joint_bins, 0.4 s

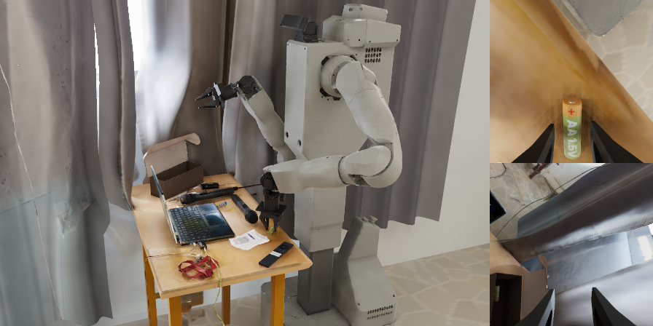R joints 0 0 12 146 96 -37 72, 477 -179 430, 95 -9 -31, 22 -51 83, 31. L joints 33 64 -77 -121 -30 16 67, 314 203 17, -6 -8 -100, -74 67 -1, 30. Camera 976 1694 874, -33 -88 -34, -94 35 0

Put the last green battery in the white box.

128 128 128 128 128 128 128 90 127 127 128 129 127 129 127 88
